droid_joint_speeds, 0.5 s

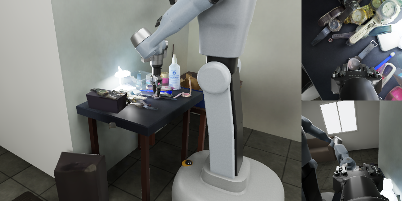R joints 37 17 -88 84 79 12 -74, 430 -213 404, 0 95 -31, 99 -4 -13, 55. L joints 10 -85 55 -72 -148 -34 -77, 388 -91 23, 0 0 -100, 82 -57 0, 44. Camera -276 1160 592, 45 -80 -40, -87 -49 0

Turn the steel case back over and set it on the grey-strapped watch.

[0.00, 0.00, 0.00, 0.00, 0.00, 0.00, 0.00, 0.46, 0.00, 0.00, 0.00, 0.00, 0.00, 0.00, -0.01, 0.43]
